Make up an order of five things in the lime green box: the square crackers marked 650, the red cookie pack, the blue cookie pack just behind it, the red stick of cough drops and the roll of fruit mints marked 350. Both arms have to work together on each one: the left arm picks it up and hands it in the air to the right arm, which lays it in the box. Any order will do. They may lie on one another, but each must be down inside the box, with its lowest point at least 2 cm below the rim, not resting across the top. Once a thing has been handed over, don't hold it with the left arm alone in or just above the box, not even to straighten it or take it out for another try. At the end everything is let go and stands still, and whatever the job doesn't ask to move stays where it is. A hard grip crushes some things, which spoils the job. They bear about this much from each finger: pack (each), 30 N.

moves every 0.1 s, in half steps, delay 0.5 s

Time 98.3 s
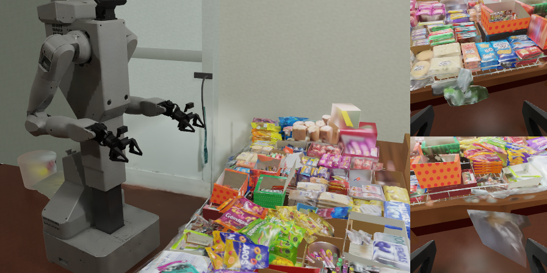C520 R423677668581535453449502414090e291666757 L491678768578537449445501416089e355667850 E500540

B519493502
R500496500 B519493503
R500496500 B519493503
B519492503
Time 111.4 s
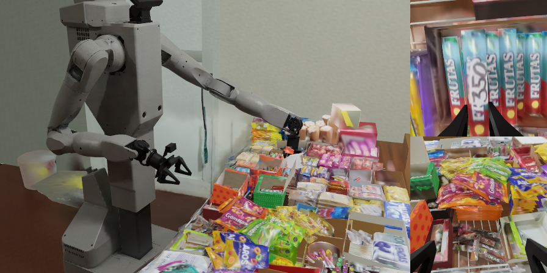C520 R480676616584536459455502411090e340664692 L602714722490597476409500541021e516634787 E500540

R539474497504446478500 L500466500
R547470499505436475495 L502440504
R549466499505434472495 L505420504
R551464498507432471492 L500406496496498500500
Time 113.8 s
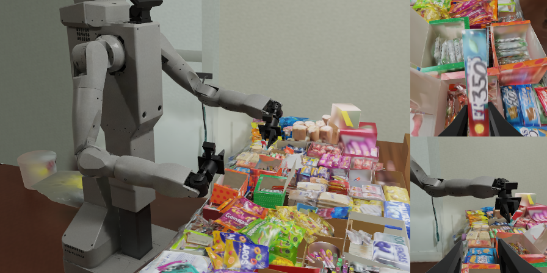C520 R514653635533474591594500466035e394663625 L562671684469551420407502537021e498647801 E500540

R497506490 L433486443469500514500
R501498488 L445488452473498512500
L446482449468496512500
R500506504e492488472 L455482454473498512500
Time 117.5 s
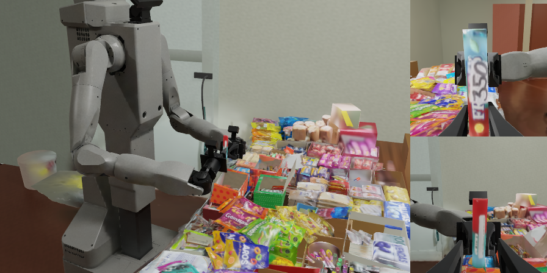C520 R515653636534475591594500465035e393658616 L519661646467475409406500534020e463671775 E500540

R506500503502500499495 L500504500
R504500500500500500492 L500504500
R502502499500500500492 L500504500
R499504498500500500492 L500504500
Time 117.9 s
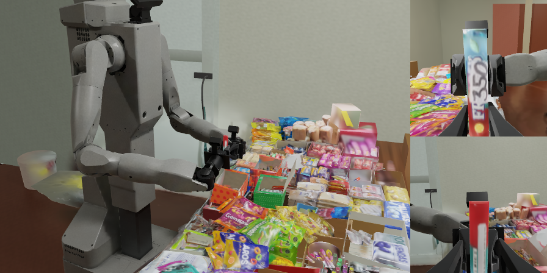C520 R518654647534474590594502465035e394659619 L519661646467475409406500534020e463671775 E500540

R499504498500500500492 L500504500
R499504498500500500492 L500504500
R500504500500500500495 L500504500
R500504500500500500495
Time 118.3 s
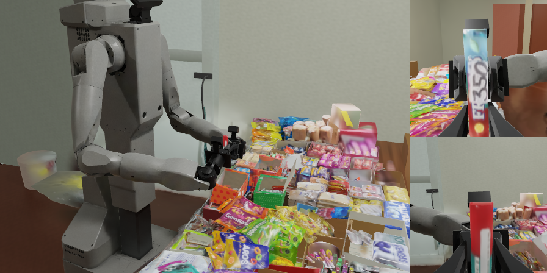C520 R519653649533474591594502466025e395659619 L519661646467475409406500534020e463671775 E500540

R499504498500500500506 L500504500
R499504498 L500504500500500500520
R500504500 L500504500500500500520
R500504500 L500504500500500500512
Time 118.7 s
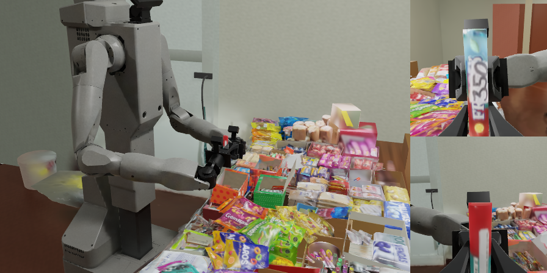C520 R519653649534474591594502466020e395659619 L519661646467475409406500534020e463671775 E500540

R500506500 L500504500
R501506502 L500504500
R501504502 L500504500
L500504500
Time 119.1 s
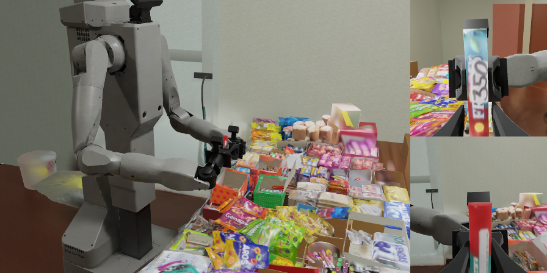C520 R519653648533474591594502466020e395659619 L519661646467475409406500534033e463671775 E500540

R498506496496500502500 L503504505
R495510491493500504500 L503504510
R484520466476500510500 L511506533504500498500
R472530440459500517500 L515510553507500496500
R463536409442498524500 L517524579526498493500
R459538388434498526500 L513540593544498488500
R453540382426498528500e464410394 L504548588552498483511
R468524424452500516500e475438432 L503538562541498487511
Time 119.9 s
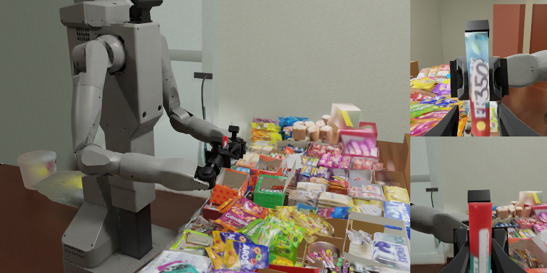C520 R519655648534478592594503466020e394658617 L519661647467475409406500534039e463671777 E500540

R465530417449498518500e476438438 L497536558544498485506
R479520448466498513500 L493528538533498489500
R471524434458498518500 L486534550543500486500
R483512455472500511500 L496532543536498490500
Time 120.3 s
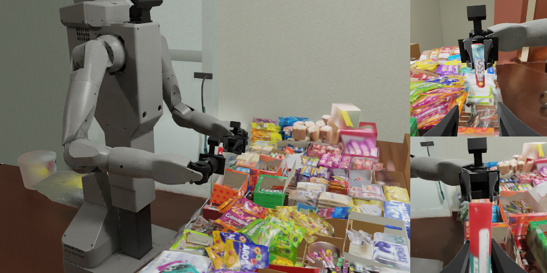C520 R512662632532518593594506466020e388647602 L523664661467495406406499533041e466668790 E500540

R472520431457498516500 L492536557546500484500
R461534405441498525500 L498548573563496482500
R451540388429498529500 L494554587574496477500
R457528385430498526500 L506550583566496476500
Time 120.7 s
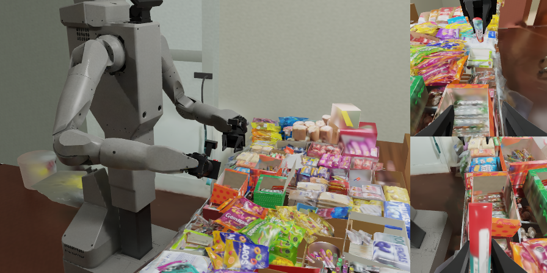C520 R505669618527551582593507465020e384636591 L524670671471524408405499530048e470662805 E500540

R458530387430498526500 L508552575560496477500
R461534396434496526500 L503566557548498484500
R463536404438496524500 L500574543537498489500
R468546424450498520500 L502570521520498494500
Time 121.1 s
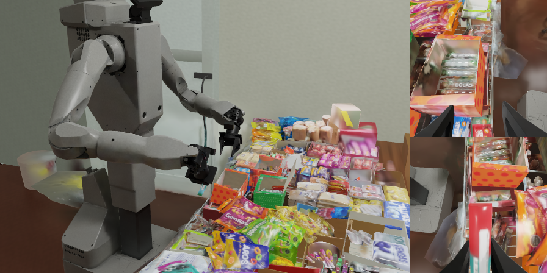C520 R498677604515580559593509464020e383627585 L521680683476560424404497527048e476654816 E500540

R476554438461500516500 L503570510508500498500
R486558462478500510500e515502499 L504552503
R497556486490500503500e514506501 L494542501
R505542493 L492524502e481518494
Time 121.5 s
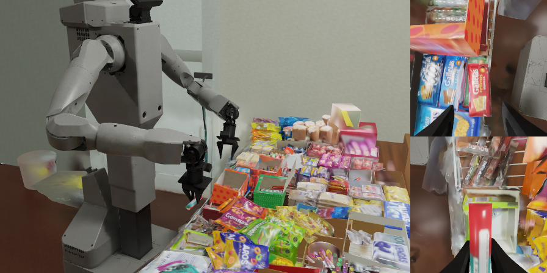C520 R488684580496599512592508462020e383619580 L522692697489588453403501524048e485646822 E500540

R507536496 L496512500e485516497
R502534499 L495508498
R497530504 L496508500
R497520504 L496506502
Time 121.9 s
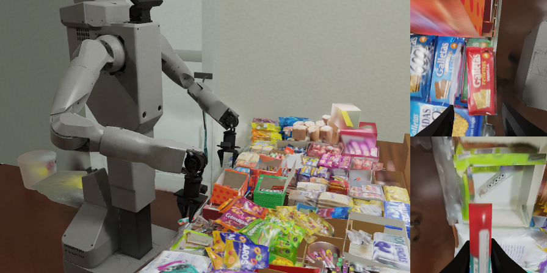C520 R482697570485598488591510461020e385619579 L524702699491591459403501524048e484647821 E500540

R498512501 L496506502
R499506498 L498506501
R501506497 L498506501
R500506500 L498504501
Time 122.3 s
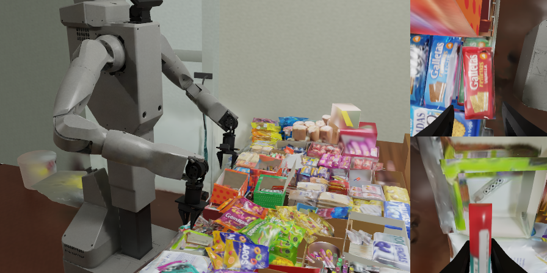C520 R484702569486598488591508460020e387620580 L523704699491591459403501524048e483648820 E500540

R500504500 L498504501
R500504500 L498504501
R500504500
R500504500
R500504500
R500504500
R500504500
R500504500
L500504500
L500504500
R500504500
R500504500
L500504500
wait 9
R497512499 L500512500
R495520498498500501500 L501518502500498500500
R490538498497502504500 L501532502500496500500
R488548499 L498542501
R490552503500502504500 L496544502
R488550504501502506500 L500540500
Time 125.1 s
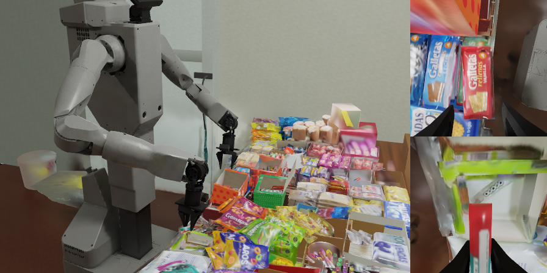C520 R484703569486598488591508460020e387621581 L523704699490591459403501524048e482648820 E500540

R498544510503502505500 L497532499
R506538520505502504500 L497526499
R512532530514502501500 L497518499500500500495
R514530540522504499500 L500512500500498500495e487514493
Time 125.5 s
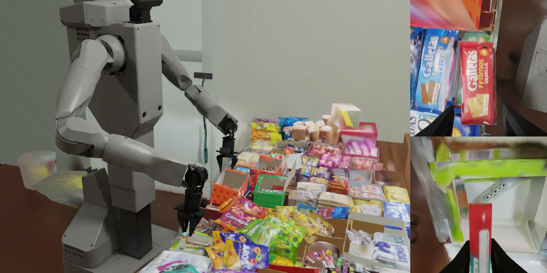C520 R482710569485598486591509459020e388623582 L523710700491591459403501523048e481650819 E500540

R510530531534504496500 L499508498500500500492e488514495
R509526518543502491500 L496508497498500501492
R503528505537502489500 L497506499498500501492
R495532498528504492500 L497506499500500500492
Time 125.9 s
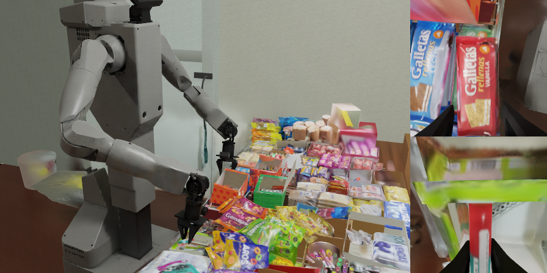C520 R482717571481598489590513459020e391627585 L523714700491591459403500523048e479651818 E500540

R493530504518502495500 L498506501500500500495
R496526505510500497500 L500504500500500500495
R502514508505500497514 L500502500500500500506
R504508507504502498508
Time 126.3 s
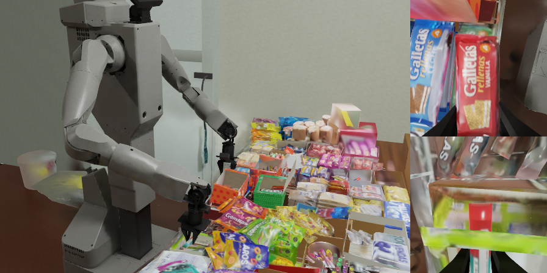C520 R485722577486598514591518462020e393631587 L523715700491591459403501522039e478652818 E500540

R501508506 L500480504
R497506504 L501460506
R499492503 L503432505
R501480502 L508416507e516486517
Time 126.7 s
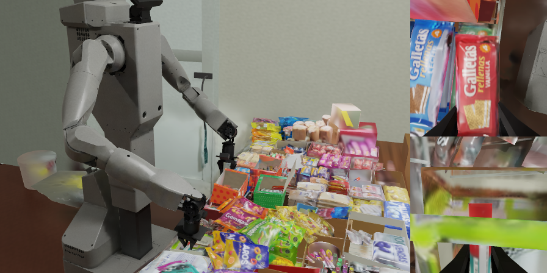C520 R483727576489596524591519463022e393632589 L523715700491591459403501523038e478652818 E500540

R504452498 L506404494492500502500e510490510
R506430494 L506400481485500501500
R509410495504500498500 L494410455466502509500
R517398498508502494500 L492414434451504515500
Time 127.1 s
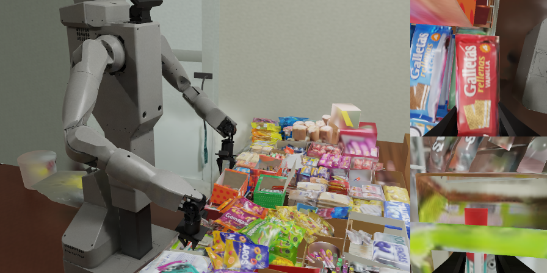C520 R484727577491596525591518463028e393633589 L521711700490591459403500523038e478651819 E500540

R526394520526504486500 L490436417438504520500
R531394540541504478500 L480454404433506522500
R534406559553504472525 L480470407435506523500
R513456541533502485525 L485484438456504515500
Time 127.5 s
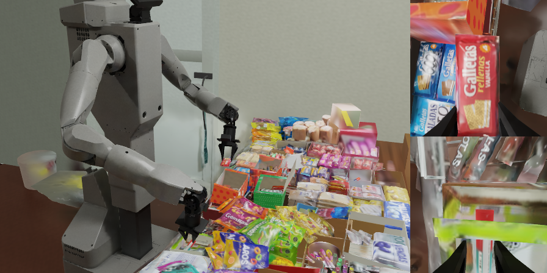C520 R485718579490596527591520464028e391630587 L523691698489587451403500522038e479650820 E500540

R510468544537504485514 L494478442457502514500
R506480537528502489500 L501480459466502509500
R518462551541502483500 L503478446459500513500
R517470532526502486500 L493482454467502511500
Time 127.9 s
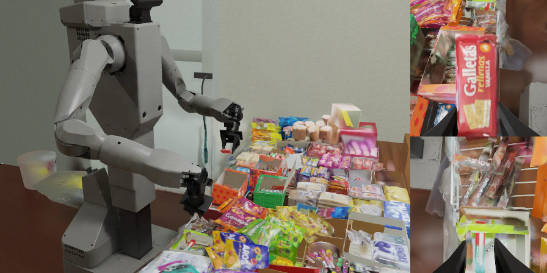C520 R492694585504588548593515465033e387625583 L522677682478556420404499526038e471658813 E500540

R525456550540504481500e498516508 L494476442460502514500
R512476535527502488500e496506502 L496478454464504510500
R520460546538504482500 L502474444458502511500
R516474530526502486500 L500478457468502508500
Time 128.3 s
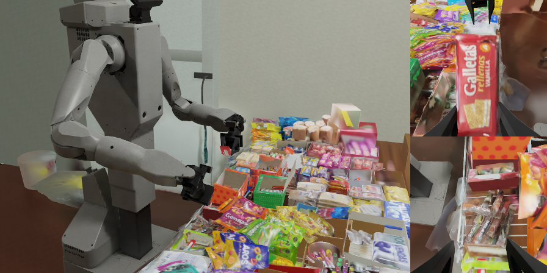C520 R495686594514571569594513467052e385627585 L521672671472529408404498528038e464665802 E500540

R523460551542504480500 L503474446461502512500
R514476535527502488500 L500476457468502508500
R520464555541502483500 L503478451467500511500
R531444574554502474500 L498470445458504511500
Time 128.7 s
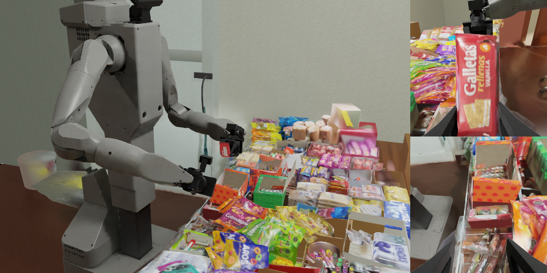C520 R499676602523550583594510468052e385630586 L520669662469502405405498531038e459670790 E500540

R540436592559504471500e517560550 L503480455468502508500
R539452604553502476500e523560556 L501484468482500505500
R532466594539502484500 L501488488491500500500
R528478578527502488500 L507496501
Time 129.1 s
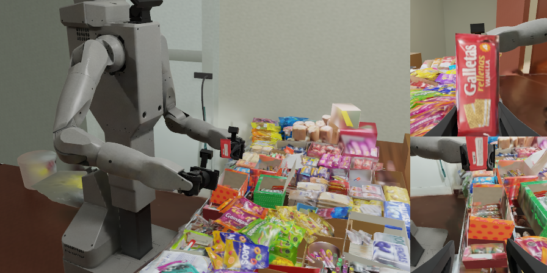C520 R504668610530525592594506467052e385635591 L519665653469477408405499532038e456672777 E500540

R519486549514500492500 L505500502
R513494525 L503498501
R506498508
R504498503
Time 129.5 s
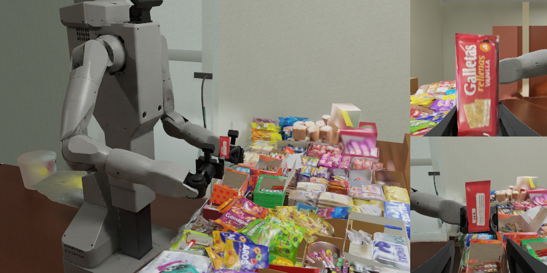C520 R511656627534484593594501466052e389644599 L518661646469459414406500534038e455673765 E500540

hold
hold
hold
L503504501
